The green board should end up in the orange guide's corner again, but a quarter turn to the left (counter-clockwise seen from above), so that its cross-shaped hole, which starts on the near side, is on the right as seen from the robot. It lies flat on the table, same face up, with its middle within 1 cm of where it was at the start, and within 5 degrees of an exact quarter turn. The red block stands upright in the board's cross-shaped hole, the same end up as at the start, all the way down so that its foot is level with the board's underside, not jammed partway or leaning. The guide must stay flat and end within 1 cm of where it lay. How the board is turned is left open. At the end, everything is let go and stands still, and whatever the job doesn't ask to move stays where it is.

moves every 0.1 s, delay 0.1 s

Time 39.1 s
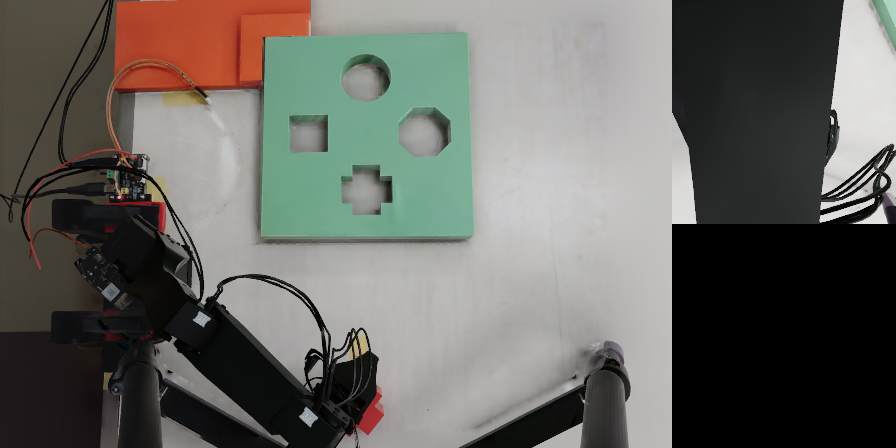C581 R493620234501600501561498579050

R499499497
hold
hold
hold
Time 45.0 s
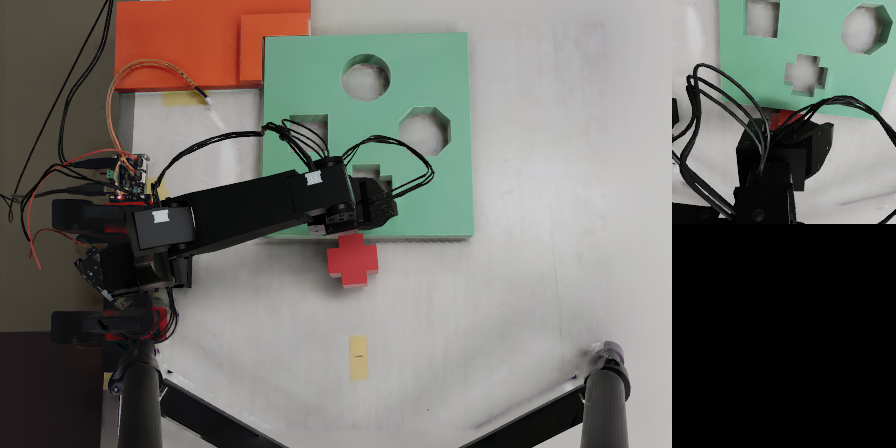C581 R495618268498600500600502509049

R502492491502503487500
R502492493502503489500
R502492495501503492500
R503492497501502492500
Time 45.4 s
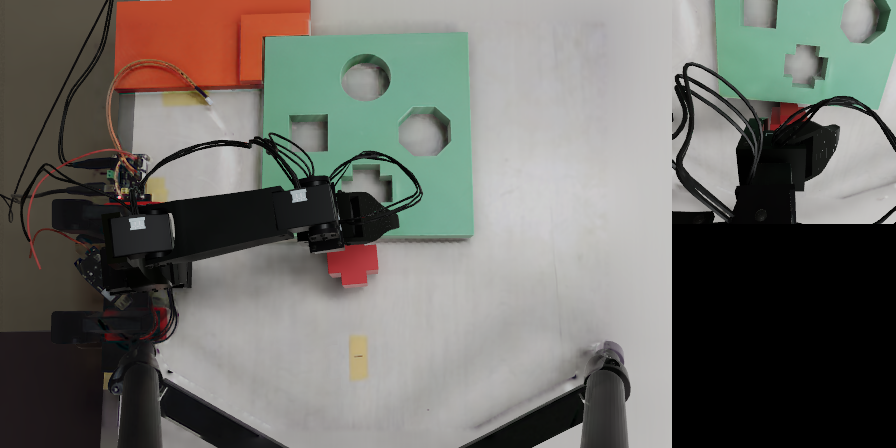C581 R494619266502600501600498507050

R504491497501502492500
R504491497501501492500
R504491497501501492500
R503494498501501495500
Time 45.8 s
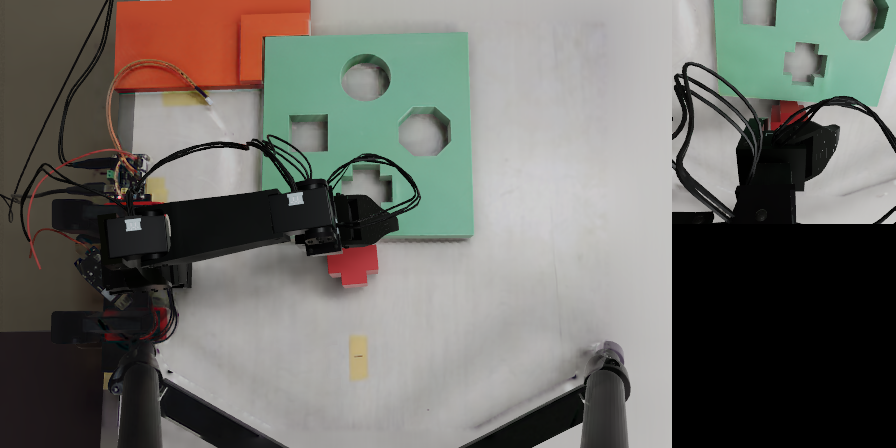C581 R494618266505600501600495507050

R502496499500501496500
R501498500
hold
hold
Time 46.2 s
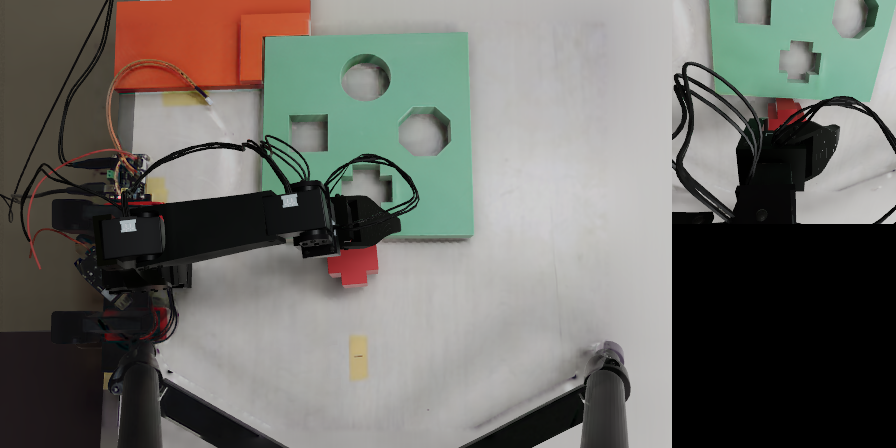C581 R495617265508600501599492506050

hold
R501502493
R501503486
R500504489
R500506494
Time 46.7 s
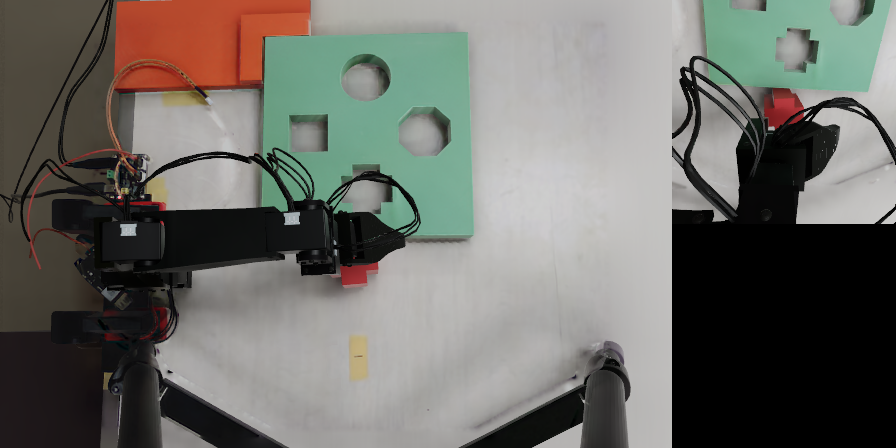C581 R496618262511599501599489506050

R499510497500499501500
R499512499
R498509499
R499507499
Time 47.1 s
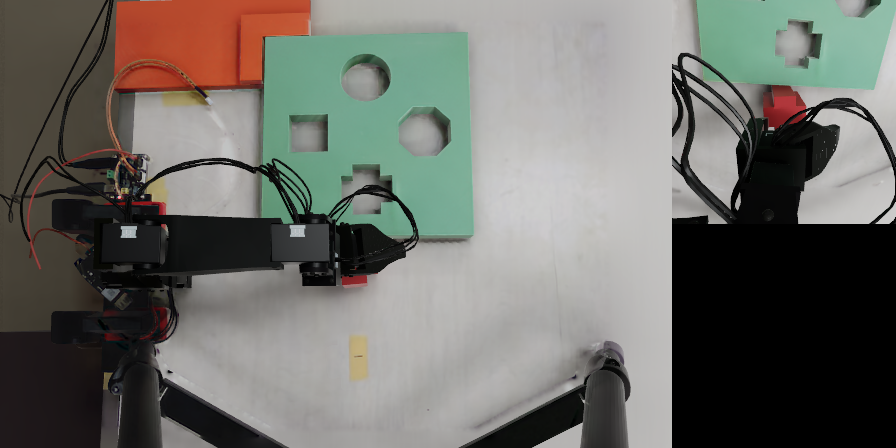C581 R496621261511599501599489506050

R499508500
R499509500
R498507500500500503500
R500506500500500504490
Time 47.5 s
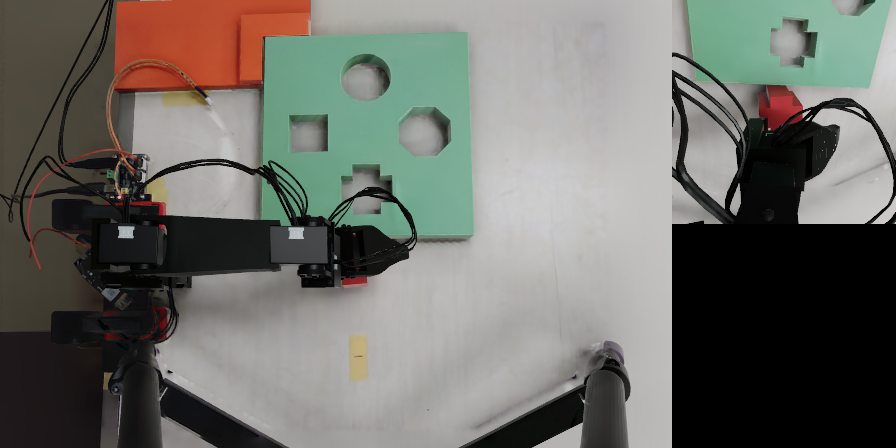C581 R497621261516599501598484506050

R502507501500500505490
R502507501500500505492
R499507501500500505460
R497507501500500505460
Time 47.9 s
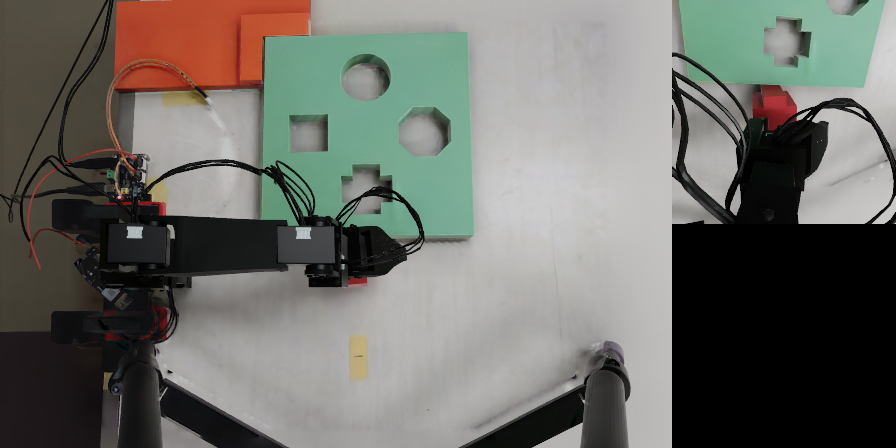C581 R498621261517599501598483506036

R497506501500499505465
R497507501500499505482
R497507501500500505500
R498505500500500505500
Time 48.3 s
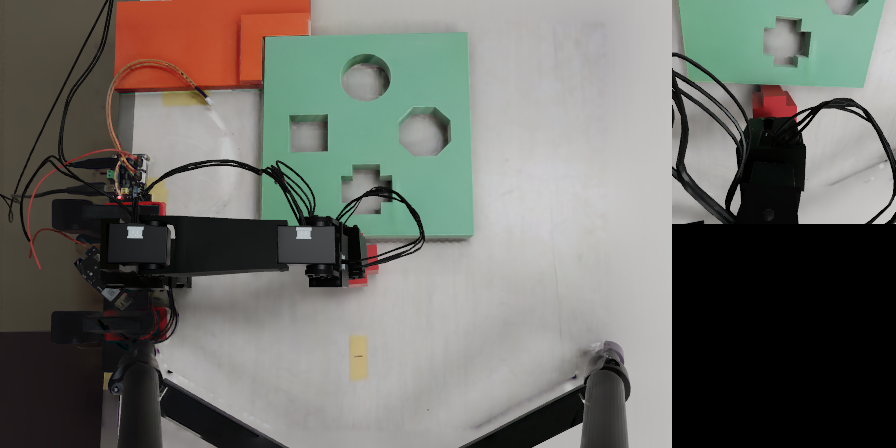C581 R498621261517599501598483506000

R498505500500500504500
R498504500500500503500
R498504500
R498503500
R499503500
R499503500
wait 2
R499484500
R499467500
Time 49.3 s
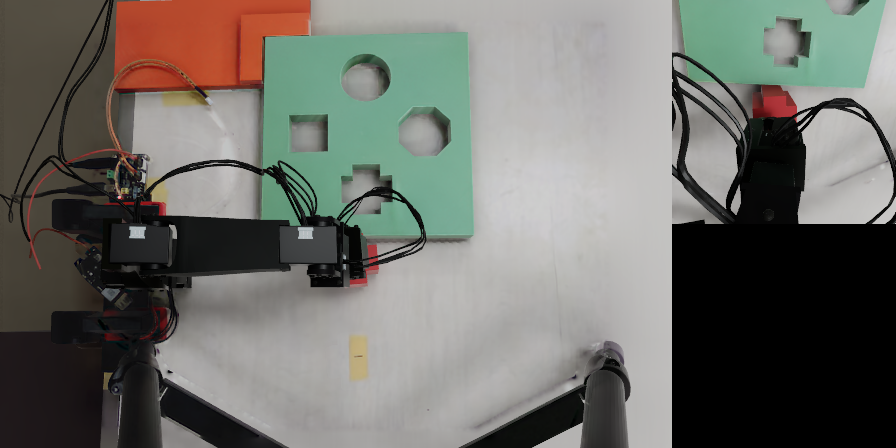C581 R498621261511599501599489506000

R500464502500499497514
R505462504500498487507
R497474515501493489524
R492483524501489490520
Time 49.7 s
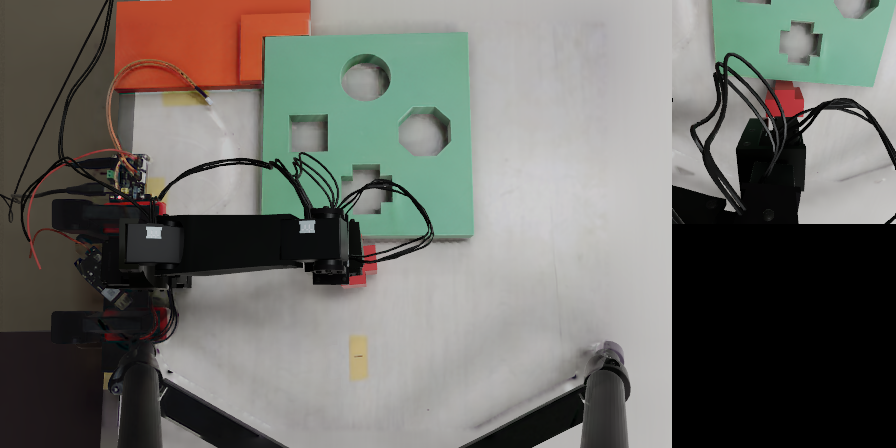C581 R495615263501600501599499511008

R492485520502491490516
R494485516502493489534
R495485515503493490529
R496485513503494490522
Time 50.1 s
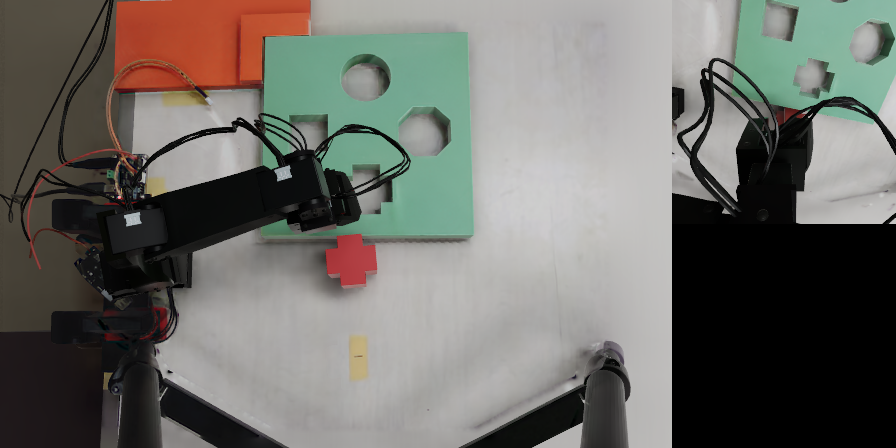C581 R492615271500600500598500522041

R497486510504495490510
R498486508504496490500
R498486508504497490500
R498486508504497490500
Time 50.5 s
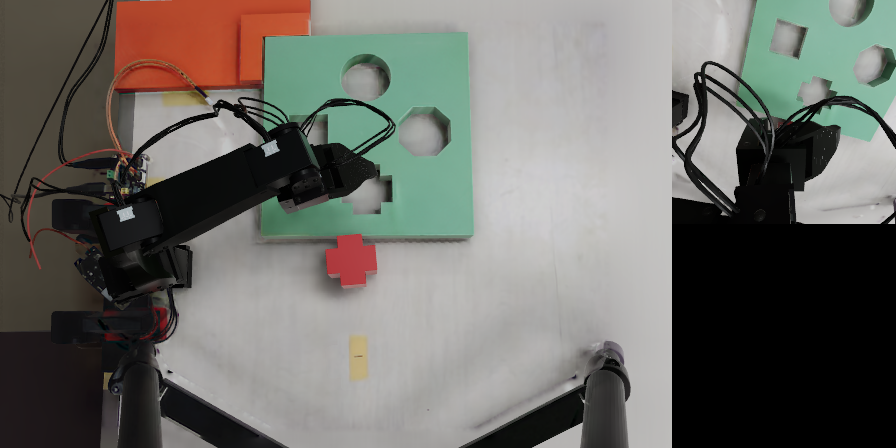C581 R490615274500600500596500527051

R498486508505497490500
R499486508505497490500
R500485506505498490500
R501485503505499490500
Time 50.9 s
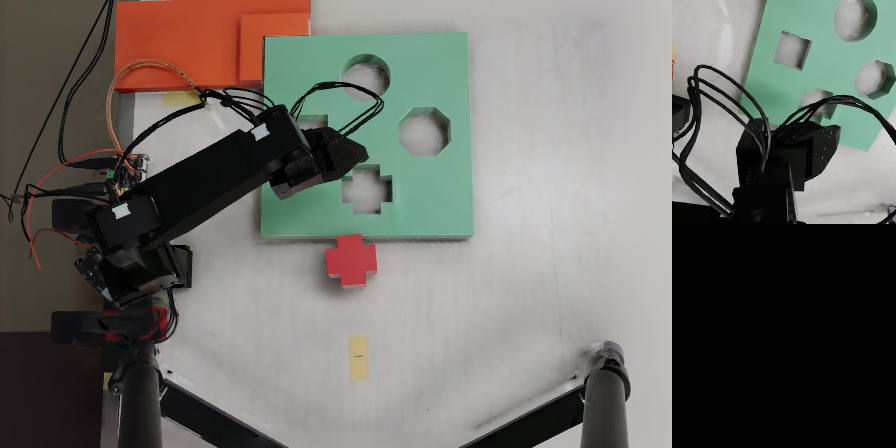C581 R489615276500600500595500531051

R501486501505499491500
R501486501505499491500
R501486502505500491500
R502486502505500490500
R501490501504499493500
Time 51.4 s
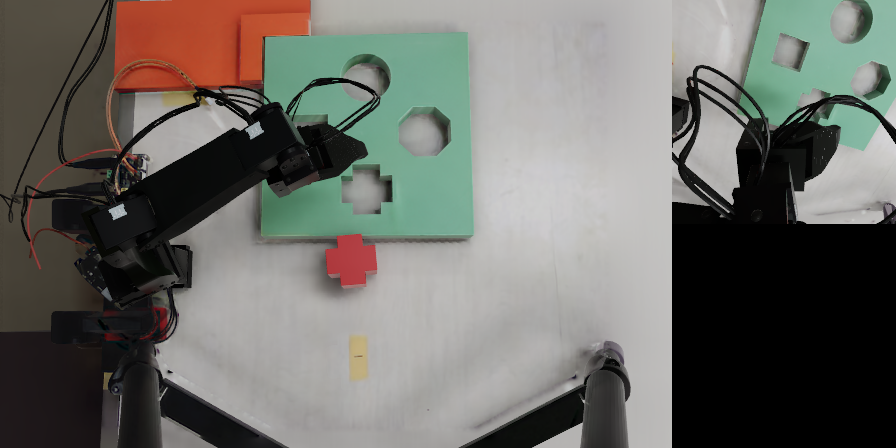C581 R489613277505600502595495531051

R500494500502500496500
R500497500
R500498501
hold
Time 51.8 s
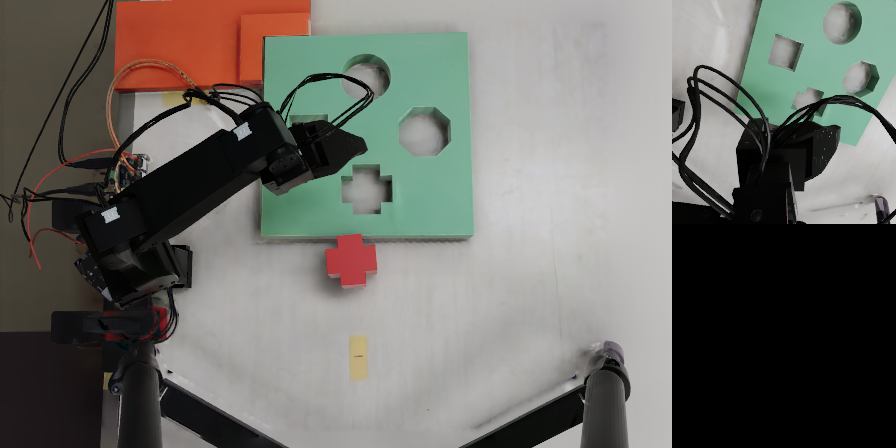C581 R489612277508600504595492531051

hold
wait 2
R503499492500505500500
R506498485500510500500
R507502482500512500500
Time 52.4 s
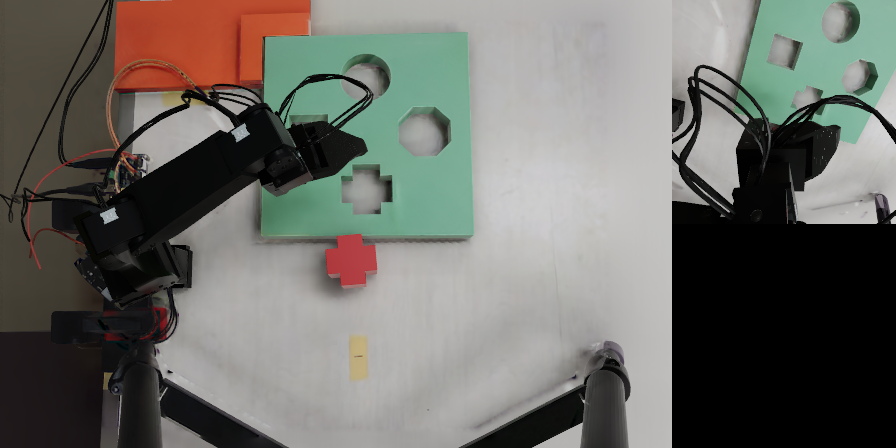C581 R490611274508600503597491524051

R507506483500509500500
R505507486500507500500
R504507489500506500500
R503506492500505500500
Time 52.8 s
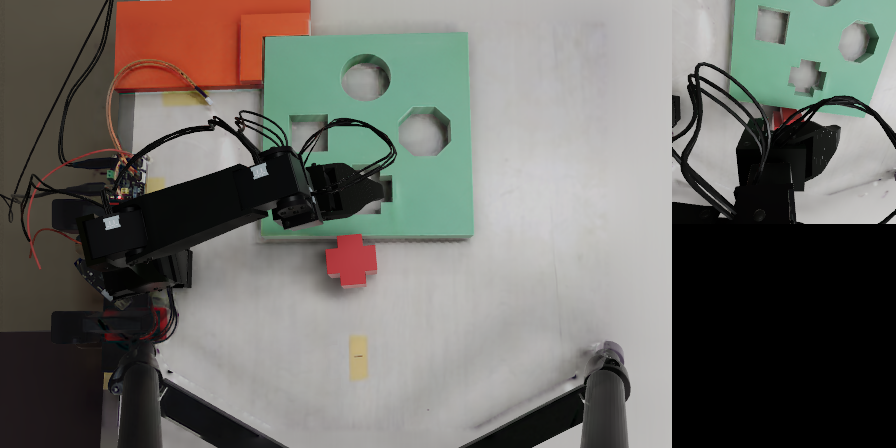C581 R492613269509600502599491514051

R503506493500505500500
R503506493500504500500
R502506493500503501500
R502506493500503501500
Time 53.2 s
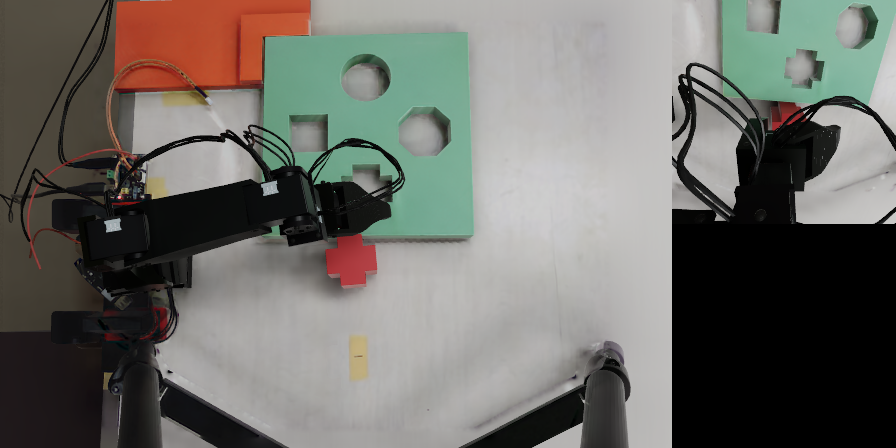C581 R493615267510600502599490509051

R502505494500504500500
R501503496
R501502498
R501502498
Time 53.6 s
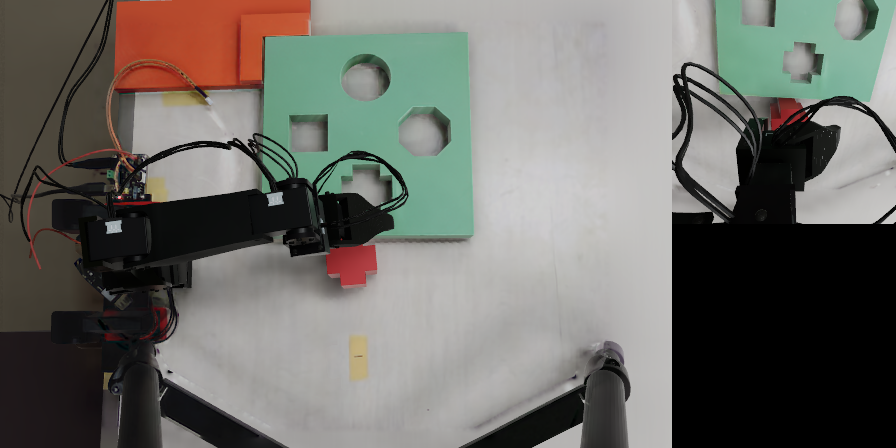C581 R493616266510599502599490507051

R500502498
R500501498
hold
hold
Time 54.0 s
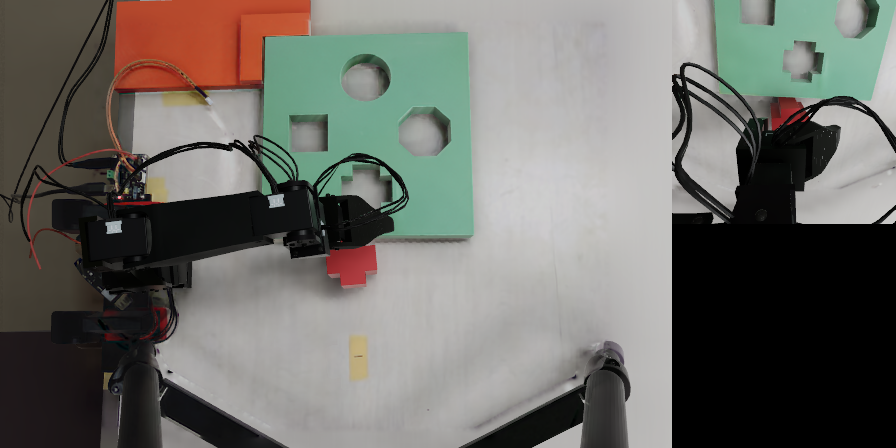C581 R493616265510600502599490506051

hold
R503502493
R505504487499500500500
R504505489
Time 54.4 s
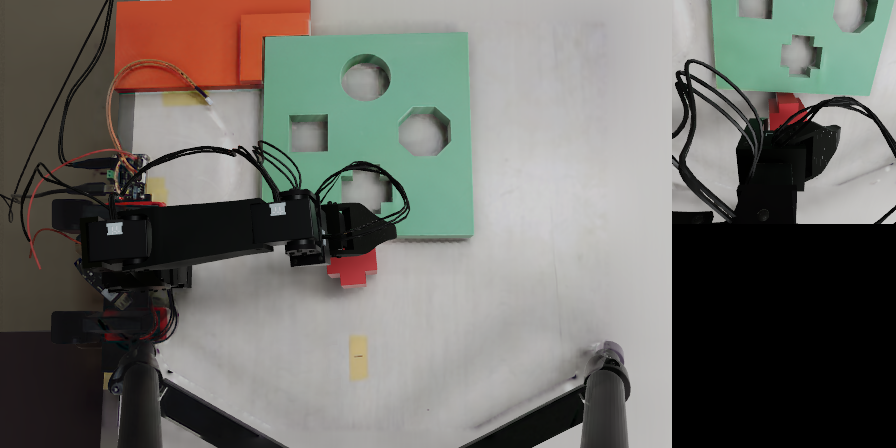C581 R494617262511599501599489506051

R502506494
R501509497
R500512499
R499510499
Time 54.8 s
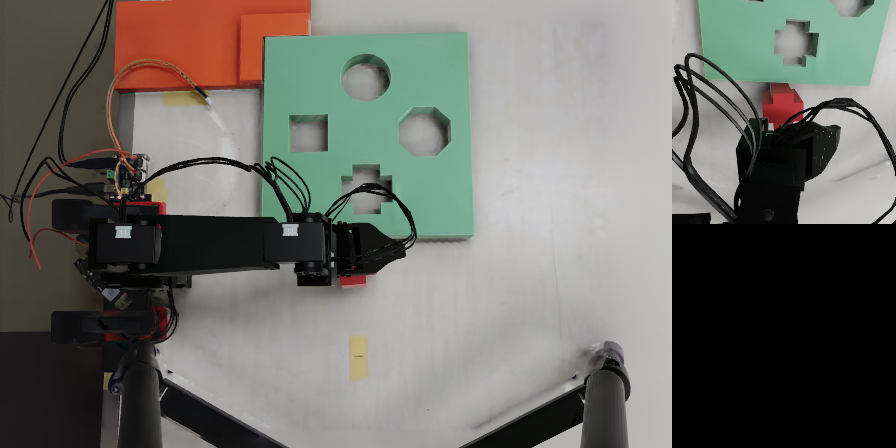C581 R496620261512599501599488506051

R499508500
R499508500
R498508500
R499506500
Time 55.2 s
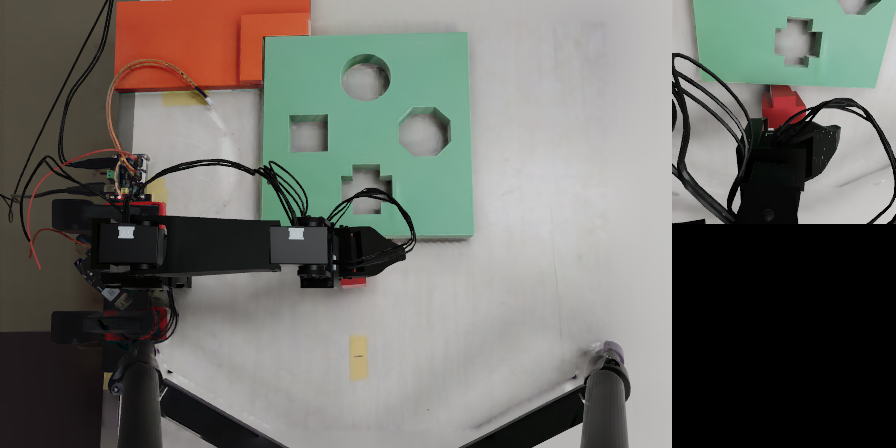C581 R496621261515599501599485506051

R500505501500499504490
R503506501500499504490
R502506500500500504491
R499505500500500504460
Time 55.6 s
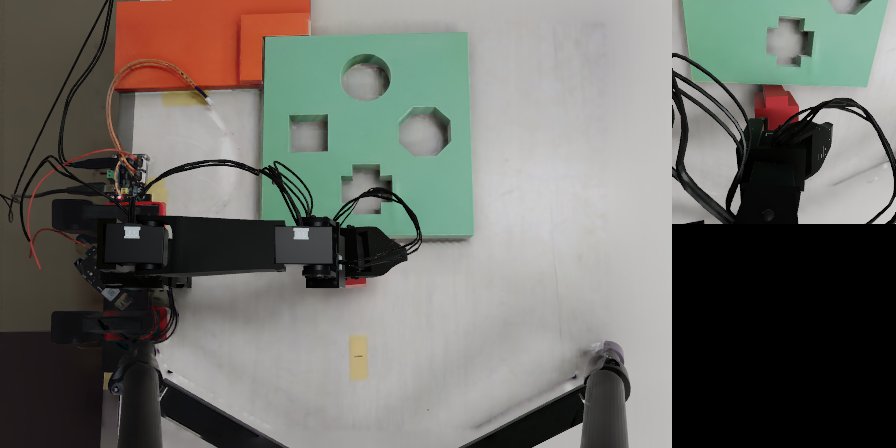C581 R498621261516599501599484506043

R498505501500500505460
R498506501500500505465
R498506500500499504483
R498505500500499504500
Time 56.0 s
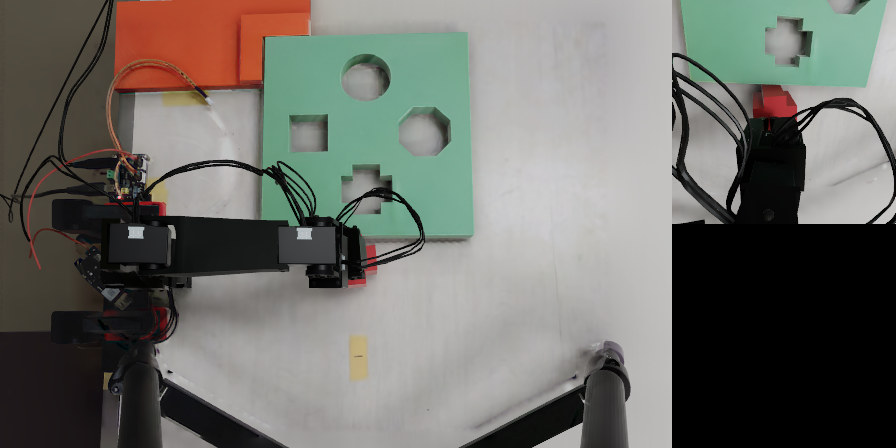C581 R498621261515599501599485506000

R498505501500500504500
R498504501500500503500
R498504500
R498503500
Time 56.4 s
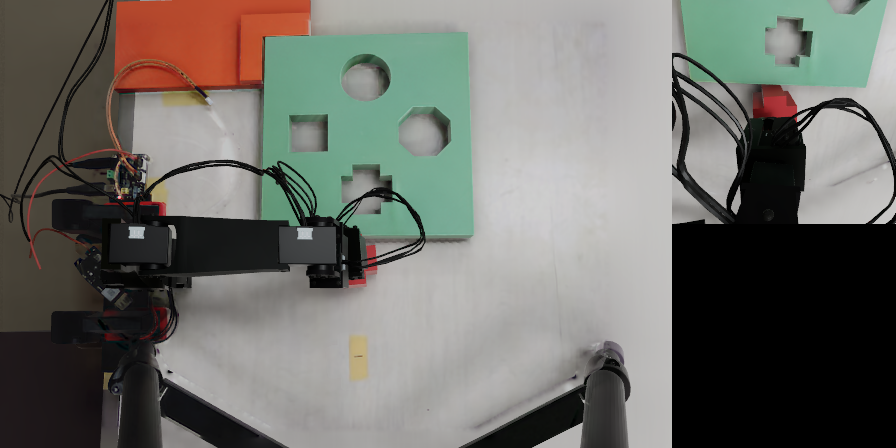C581 R498621261515599501599485506000

R499502500
R499502500
R499502500
R499502500
hold
R499484500
R499468500
R501464502500499496514
R505464504500498488507
R496476515501493490524
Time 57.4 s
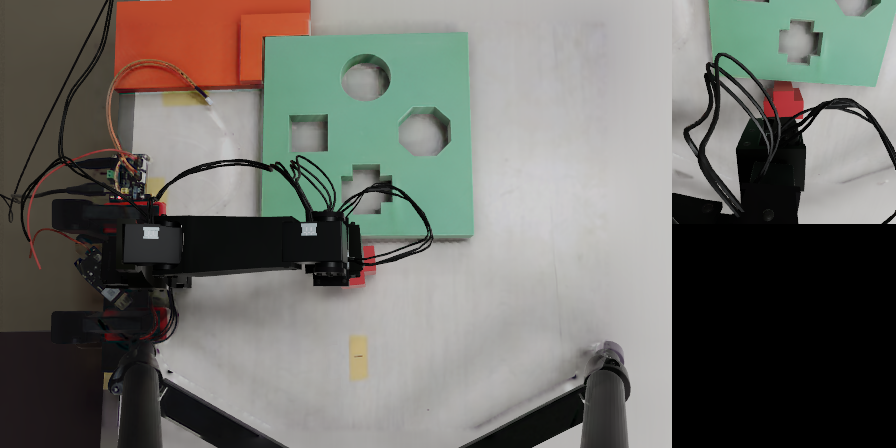C581 R496615261502600501600498506006

R492484524501489490520
R492486520502491491516
R494487516502493490533
R494487514503494490528
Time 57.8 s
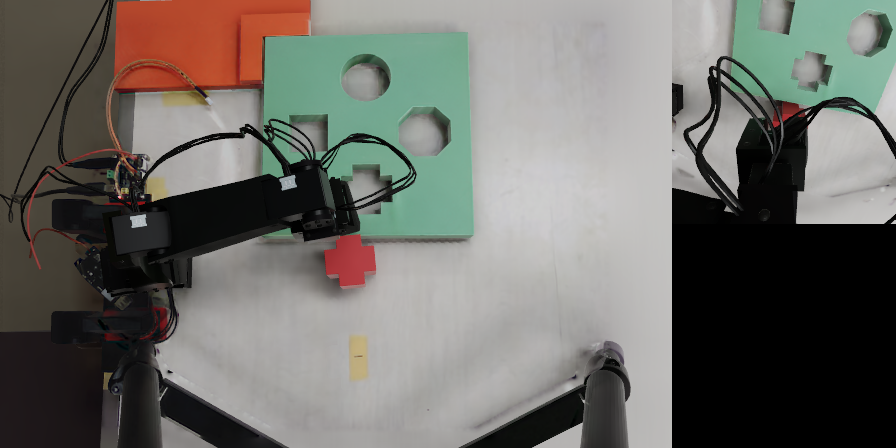C581 R492614269500600500598500520028

R495487512503495490522
R497487511503496490510
R498487509504496491500
R498487508504496491500
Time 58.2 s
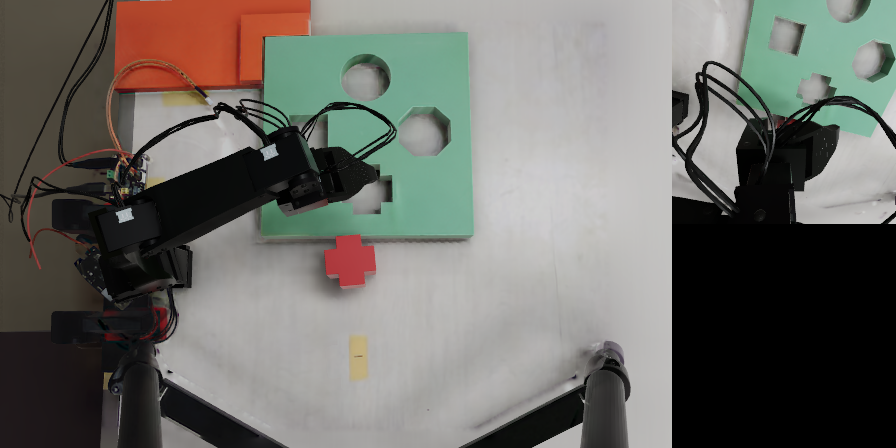C581 R490614273500600500597500526050

R498487508504497491500
R498487507504497491500
R498487507504497491500
R499487505505498491500
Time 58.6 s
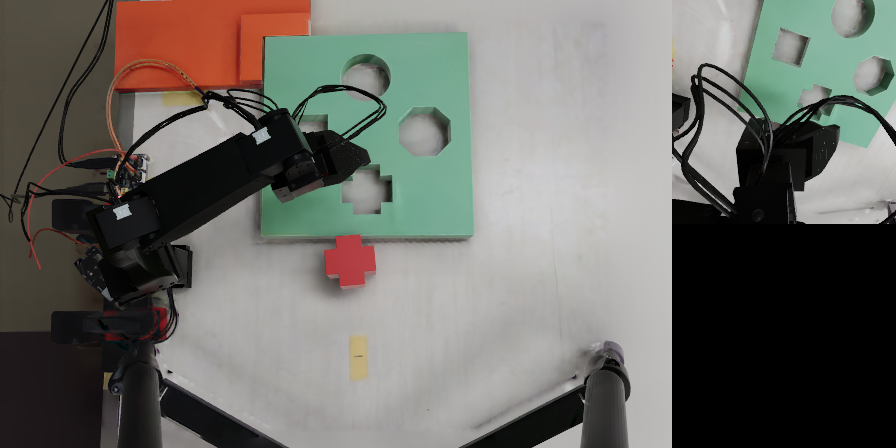C581 R489614276500600500595500530050

R501487503505499491500
R501487502505500491500
R501487501505500491500
R501487501505500491500
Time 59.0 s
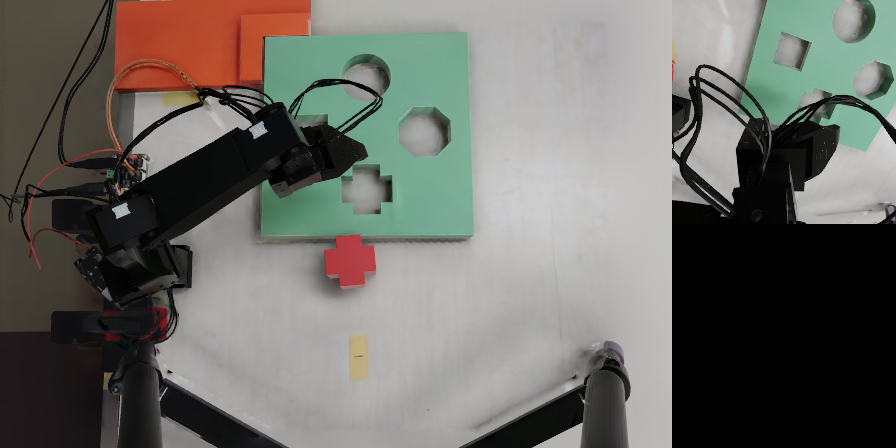C581 R489614276500600500595500531050

R501487502505500491500
R500491501503500494500
R500495500502500497500
R500497500
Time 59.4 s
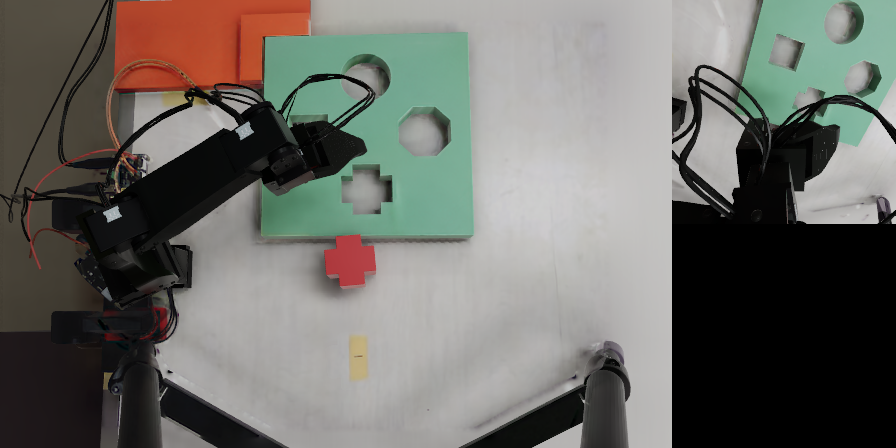C581 R489612276507600503595492531050

hold
hold
hold
hold
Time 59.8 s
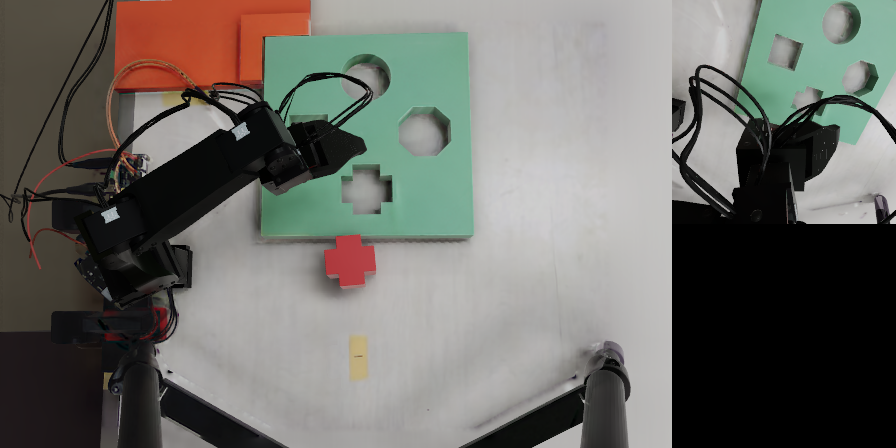C581 R489611276508600504595492530050

hold
R503499493500505500500
R506498485500510500500
R507502482500511500500
R506506484500509499500
R505507486500507500500
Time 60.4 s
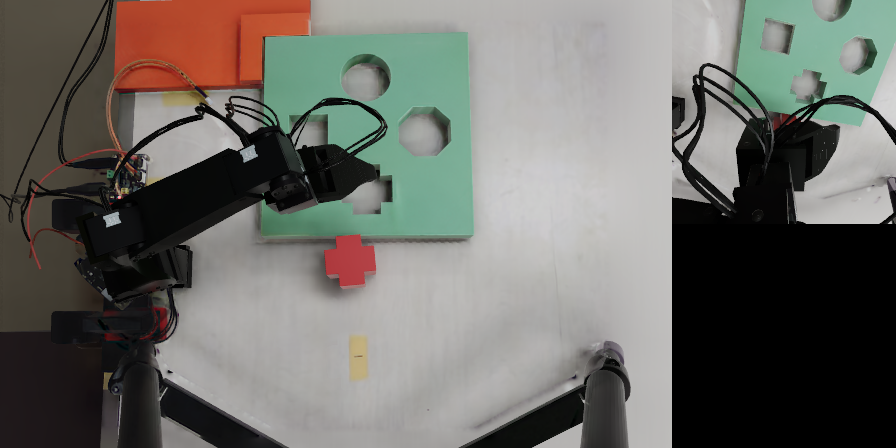C581 R491612271509600503598491517050

R504507489500506501500
R503507492500505500500
R502507493500503500500
R502506493500503500500
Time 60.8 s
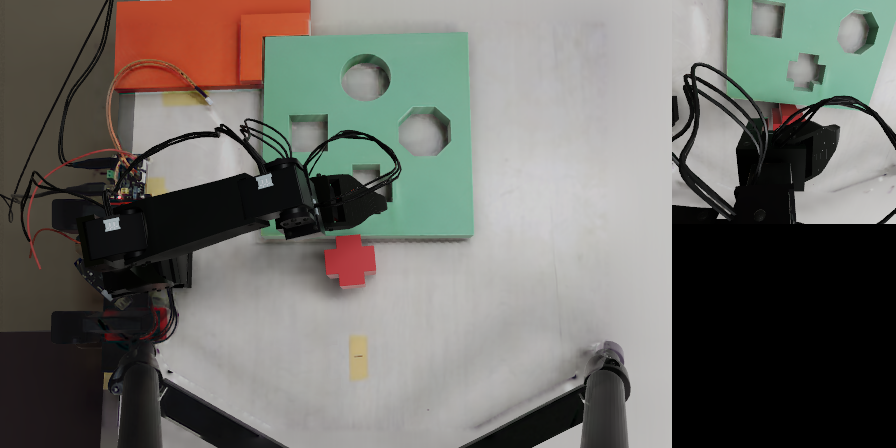C581 R492614268509600502599491511050

R502505493500504500500
R502505493500504500500
R502505494
R501503496
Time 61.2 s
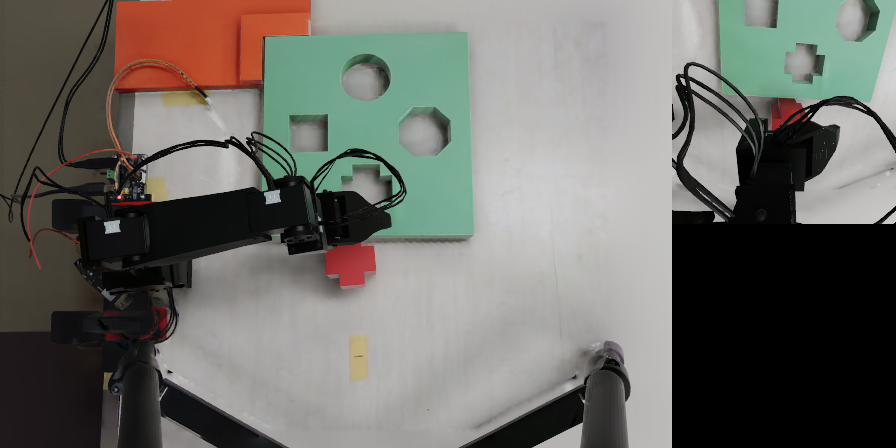C581 R493616266510600502599490507050

R501502498
R501501499
R501501498
R501501498
R500501499
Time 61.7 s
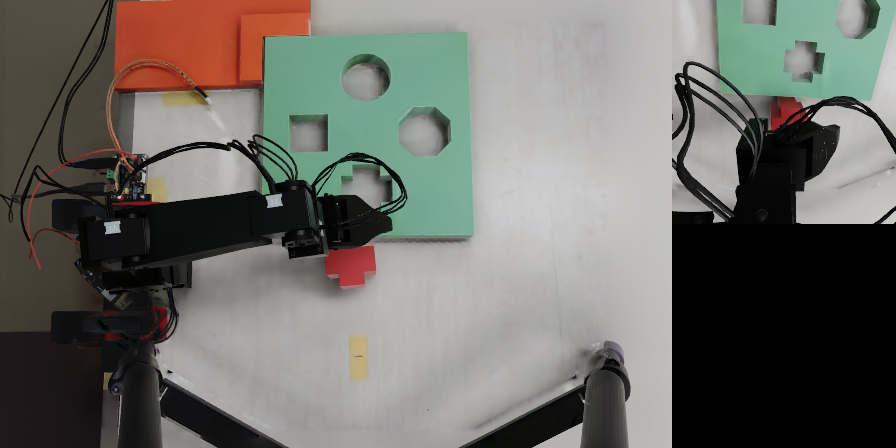C581 R493616265510600502599490507050

hold
hold
R503503493
R505504487499501500500
R503506489
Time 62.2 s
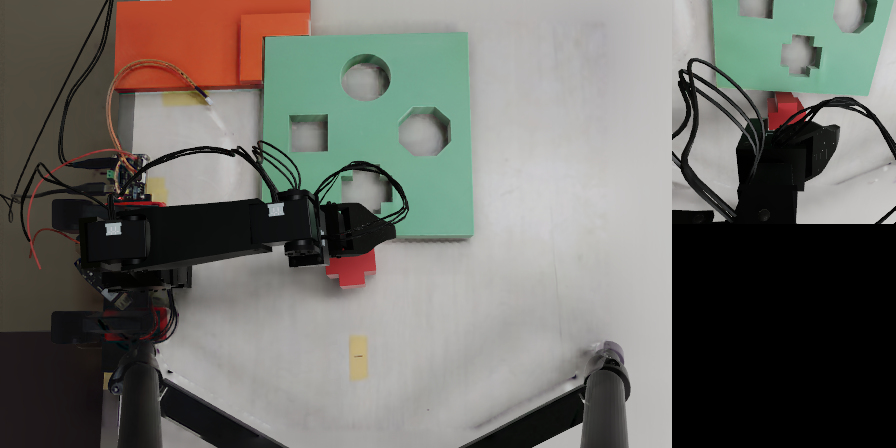C581 R494616262511599501599489507050

R502506494
R500510497
R500512499
R499510499
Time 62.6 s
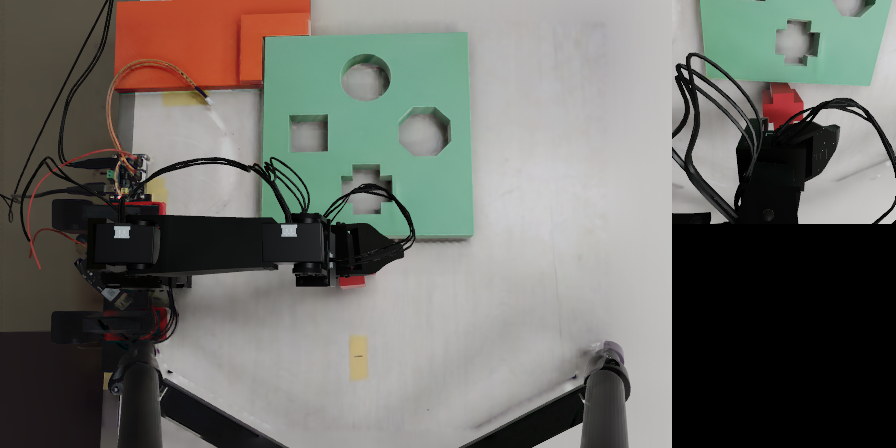C581 R495619261512599501599488506050

R499508500
R499508500
R499508500
R499506500
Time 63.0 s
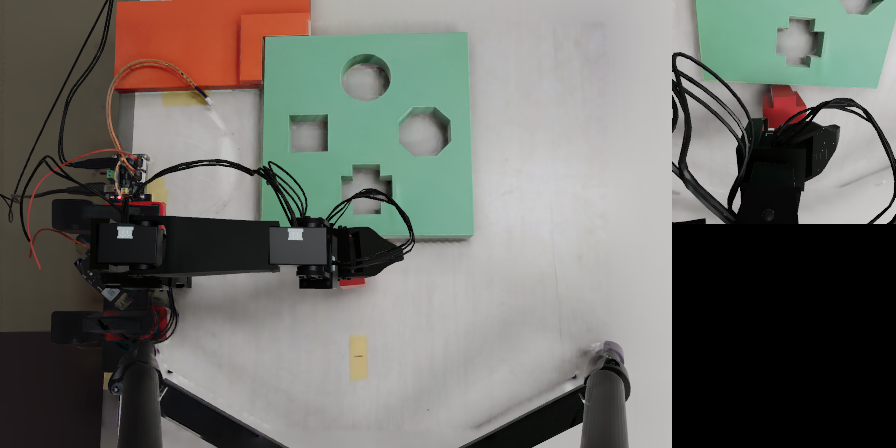C581 R496621261513599501599487506050

R501505500500500502490
R503505500500500503490
R502505501500500504492
R500505501500500504460
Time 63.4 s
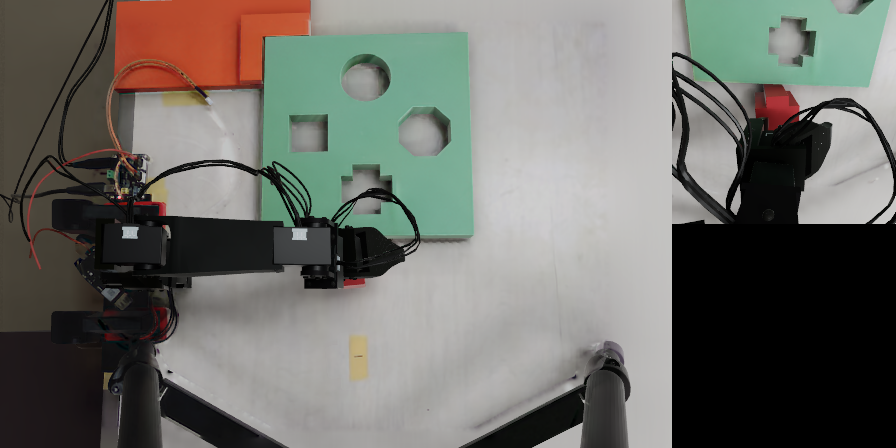C581 R497621261515599501599485506042

R498506500500500504460
R497505500500500505465
R497505501500500505482
R498505501500500504500
